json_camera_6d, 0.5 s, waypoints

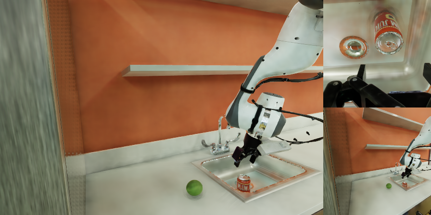R 371 257 802, -9 89 45, -93 8 -35, 83. Camera 434, -4 -99 -14
{"arm": {"position": [0.371, 0.257, 0.802], "rotation": [0.347, 0.453, -0.821, -0.933, 0.079, -0.350], "gripper": 0.083}}

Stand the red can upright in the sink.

{"arm": {"position": [0.371, 0.255, 0.801], "rotation": [0.354, 0.456, -0.817, -0.931, 0.085, -0.356], "gripper": 0.083}}
